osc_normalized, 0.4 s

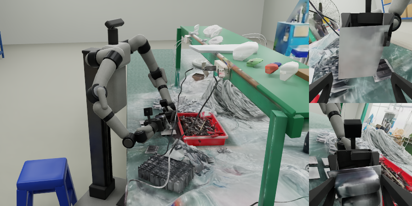R 342 -164 147, 3 100 8, 95 -6 30, 59. L 353 -115 109, 8 -100 -1, -95 -7 -31, 79. Camera 900 -1702 840, -34 88 -34, 93 36 0

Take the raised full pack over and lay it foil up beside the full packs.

[-0.001, 0.007, 0.003, 0.008, 0.004, 0.005, -0.21, -0.002, -0.151, 0.031, -0.095, 0.018, 0.108, -0.79]
